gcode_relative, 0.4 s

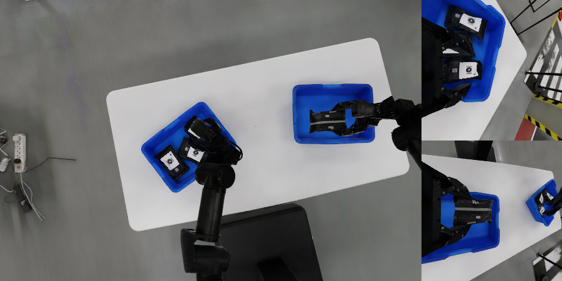R 513 -279 129, 6 46 -89, 98 -19 -3, 72. L 593 236 65, 45 35 -82, 63 -78 1, 85. Camera 459 209 1233, 7 -1 -100, -21 -98 0

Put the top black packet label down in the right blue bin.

T1 G91 G1 X0.7 Y12.5 Z-54.8 A0.0 B0.0 C0.0 S47.7
T2 G91 G1 X6.3 Y6.4 Z-21.2 A0.0 B0.0 C0.4 S84.0
